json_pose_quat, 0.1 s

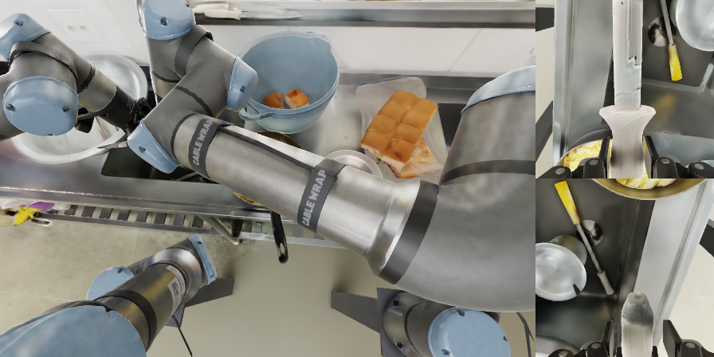R 390 301 254, -7 34 -94, -98 -19 0, 46. L 381 349 243, 5 -26 -97, 98 19 0, 32. Camera 66 -3 763, 39 10 -91, 11 -99 -6
{"right": {"position": [0.390, 0.301, 0.254], "rotation": [0.110, -0.760, 0.626, 0.136], "gripper": 0.046}, "left": {"position": [0.381, 0.349, 0.243], "rotation": [0.103, 0.632, 0.764, -0.083], "gripper": 0.032}}

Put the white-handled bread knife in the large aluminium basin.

{"right": {"position": [0.392, 0.289, 0.266], "rotation": [0.112, -0.761, 0.626, 0.133], "gripper": 0.060}, "left": {"position": [0.379, 0.366, 0.244], "rotation": [0.103, 0.632, 0.764, -0.082], "gripper": 0.000}}
